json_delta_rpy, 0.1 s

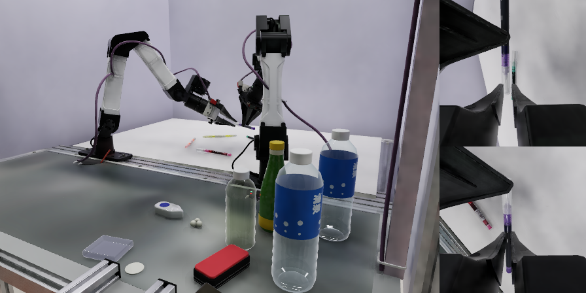R 317 -89 103, -2 51 -86, 76 -55 -34, 9. L 339 -32 96, 25 -88 -41, -45 27 -85, 14. Camera -770 -561 325, 85 45 -26, 47 -88 0

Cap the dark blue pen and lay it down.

{"right": {"position": {"x": 1.5, "y": 0.8, "z": 0.1}, "rotation": {"roll": 0.2, "pitch": -0.3, "yaw": 0.0}, "grip": 0.37}, "left": {"position": {"x": -0.5, "y": -0.9, "z": 0.6}, "rotation": {"roll": 0.0, "pitch": 0.1, "yaw": 0.1}, "grip": 0.00}}
